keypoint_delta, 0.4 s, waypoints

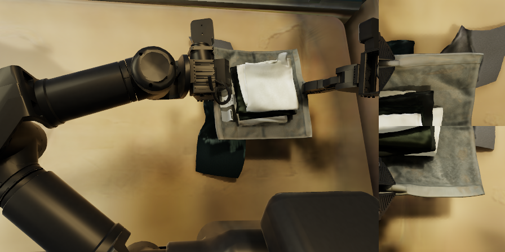R 430 640 256, -22 96 17, 97 22 2, 9. L 147 637 251, 28 94 18, 96 -28 1, 9. Camera 846, 11 97 20, 99 -11 0

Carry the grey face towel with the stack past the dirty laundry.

R651518498520506501503500500 L650521503506497499524494499
